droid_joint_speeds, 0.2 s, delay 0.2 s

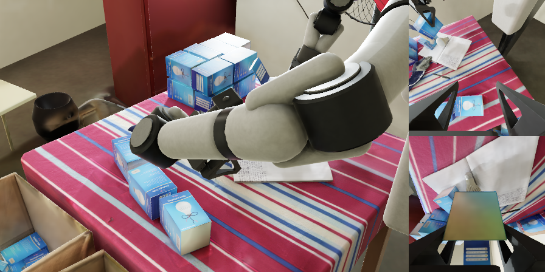R joints -88 62 -98 -115 -64 -34 -34, 358 -173 170, 30 3 -95, -25 97 -5, 66. L joints -53 84 -65 -100 32 -43 -82, 305 235 228, -31 -67 -68, -85 52 -12, 74. Camera -67 836 755, 47 -68 -56, -82 -57 0

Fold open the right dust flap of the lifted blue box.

[0.11, -0.31, 0.10, 0.07, 0.26, 0.31, -0.33, 0.31, 0.00, 0.00, 0.00, 0.00, 0.00, 0.00, 0.00, 0.18]
